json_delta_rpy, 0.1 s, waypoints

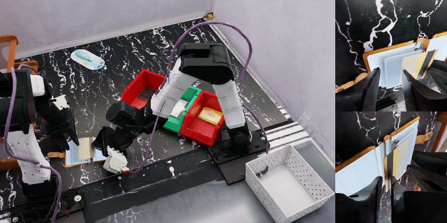R 161 131 29, 11 75 -65, 10 64 76, 12. L 208 204 29, -6 -33 -94, -13 -93 33, 31. Camera -579 169 964, 63 -24 -74, -36 -93 0

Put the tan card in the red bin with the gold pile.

{"right": {"position": {"x": 2.0, "y": 9.9, "z": 0.0}, "rotation": {"roll": -0.4, "pitch": 0.0, "yaw": -0.1}, "grip": 0.13}, "left": {"position": {"x": -1.5, "y": -4.1, "z": -13.1}, "rotation": {"roll": -0.3, "pitch": -0.1, "yaw": 0.5}, "grip": 0.35}}
